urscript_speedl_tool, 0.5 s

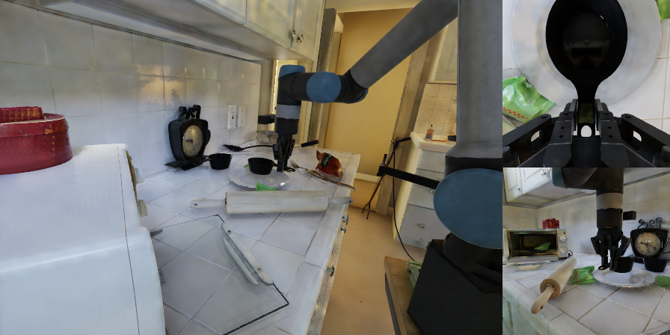R 115 237 770, 0 100 0, 51 0 86, 19. Camera 317, 2 31 95, 100 -6 0

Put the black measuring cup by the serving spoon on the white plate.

speedl(in_tool([-0.001, -0.001, 0.003, 0.00, 0.00, 0.00]), a=5)
rq_move(240)
